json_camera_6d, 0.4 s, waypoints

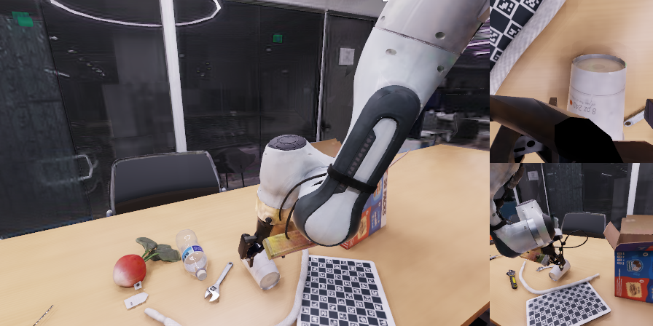R 55 252 622, -6 86 51, -94 13 -33, 88. Camera 500, -2 -96 -30
{"arm": {"position": [0.055, 0.252, 0.622], "rotation": [0.347, 0.502, -0.792, -0.936, 0.128, -0.328], "gripper": 0.088}}

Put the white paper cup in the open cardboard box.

{"arm": {"position": [0.049, 0.292, 0.648], "rotation": [0.345, 0.503, -0.792, -0.936, 0.126, -0.327], "gripper": 0.088}}
